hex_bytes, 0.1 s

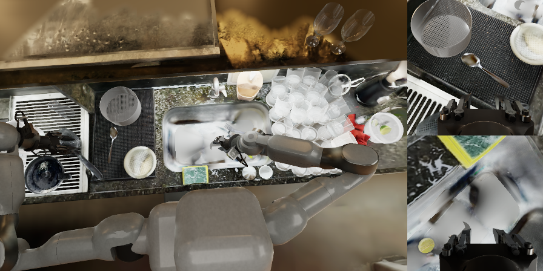R 64 1194 233, -40 91 14, -71 -40 59, 43. L -552 1011 203, 36 92 13, 50 -7 -86, 45. Camera 1377, 0 97 23, 100 0 0

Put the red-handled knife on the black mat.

6EB78280B7F97DC99683A8008008008008008007FD
